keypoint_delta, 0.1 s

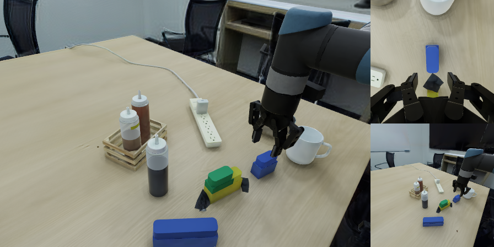R 215 364 437, 0 100 0, 51 0 -86, 53. Camera 473, 2 58 82, 100 -4 0

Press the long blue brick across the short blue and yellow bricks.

R465500482504500507497500493
